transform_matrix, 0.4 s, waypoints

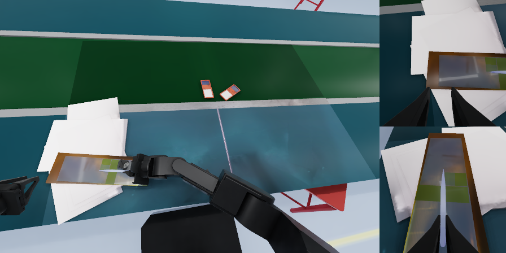R 390 267 29, 13 81 -57, 99 -15 0, 7. L 377 507 137, 64 -9 -76, -15 -99 0, 29. Camera 272 111 647, 41 -17 -90, -15 -98 12
right matrix: 0.089 0.988 0.126 0.390 0.567 -0.154 0.809 0.267 0.819 -0.001 -0.574 0.029; gripper: 0.007
left matrix: 0.751 -0.146 0.644 0.377 -0.114 -0.989 -0.091 0.507 0.650 -0.005 -0.760 0.137; gripper: 0.029

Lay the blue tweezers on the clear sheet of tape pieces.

right matrix: 0.084 0.989 0.121 0.389 0.584 -0.147 0.799 0.265 0.808 0.004 -0.590 0.025; gripper: 0.026
left gripper: 0.030
